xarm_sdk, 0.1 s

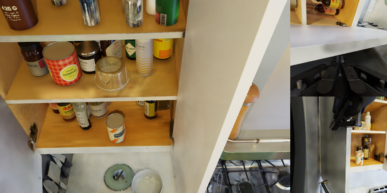R 319 353 837, 81 18 -56, -55 -12 -83, 1. Camera -7 -17 1478, 64 -12 -75, -20 -98 -2
arm.set_servo_cartesian([318.9, 352.9, 837.1, -124.1, 0.1, -77.3])
arm.set_gripper_position(11)

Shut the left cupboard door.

arm.set_servo_cartesian([331.9, 309.2, 837.2, -124.6, 0.0, -79.1])
arm.set_gripper_position(4)
